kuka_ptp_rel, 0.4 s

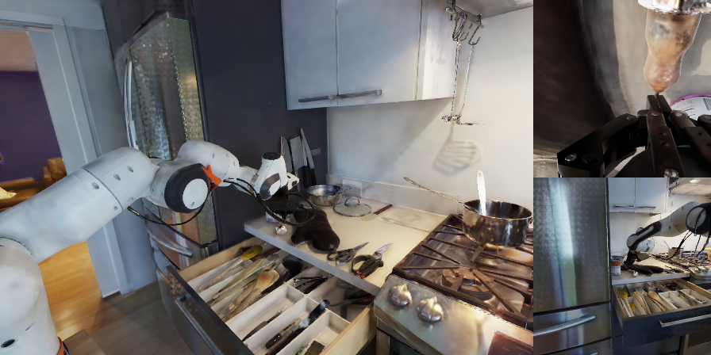R joints -2 65 10 -53 4 143 -29, 885 78 41, 40 18 -90, -43 90 -1, 3. Camera 1 -564 506, 75 61 -25, 62 -78 -8

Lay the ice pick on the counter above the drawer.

PTP_REL {A1 0.18, A2 2.10, A3 0.01, A4 2.02, A5 0.00, A6 0.15, A7 -0.25}
GRIP(0.0)
